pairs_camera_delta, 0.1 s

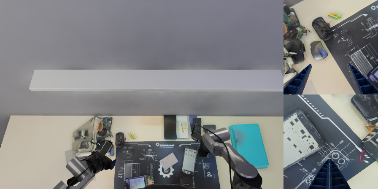R 369 349 1343, 1 49 87, 71 -61 34, 1. L -182 344 1241, 30 0 95, 85 45 -27, 74. Camera 1362, -2 -49 -87

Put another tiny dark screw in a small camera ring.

R: position x=+0 y=+0 z=+0 rotation rx=+0.0 ry=+0.1 rz=+0.1 grip=+6 | L: position x=+0 y=+0 z=+0 rotation rx=+0.0 ry=+0.0 rz=+0.1 grip=+1
